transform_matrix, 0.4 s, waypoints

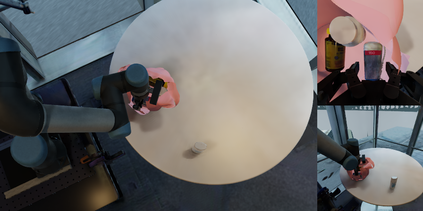R 440 51 69, 0 -1 -100, -66 -75 0, 60. Camera 345 -320 1395, 11 23 -97, 90 -43 0
matrix: 0.749 -0.663 0.003 0.440 -0.663 -0.749 -0.007 0.051 0.007 0.003 -1.000 0.069; gripper: 0.060

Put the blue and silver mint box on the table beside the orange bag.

matrix: 0.749 -0.663 0.000 0.438 -0.663 -0.749 -0.006 0.052 0.004 0.005 -1.000 0.044
